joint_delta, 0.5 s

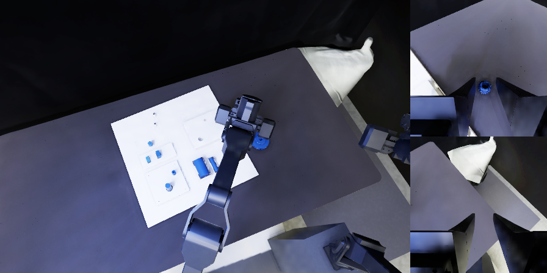R joints -40 66 60 -49 0 0, 228 -442 188, 44 -37 -82, -64 -77 0, 28. L joints -41 145 118 -18 0 0, 494 -173 36, 54 -46 -71, -65 -76 0, 30. Camera 172 98 799, 36 -13 -92, -35 -94 0

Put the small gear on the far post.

R500500500500500500501 L501511502505503503495
